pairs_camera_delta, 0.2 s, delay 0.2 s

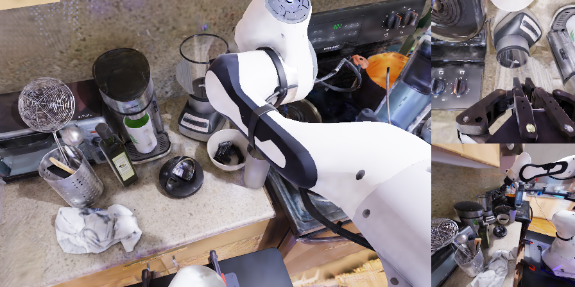R 34 -192 726, -20 3 98, -95 25 -20, 14. Camera 832, 0 -60 -80

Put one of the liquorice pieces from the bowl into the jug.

position x=-37 y=-77 z=+20 rotation rx=+12.9 ry=-8.1 rz=-3.1 grip=-14
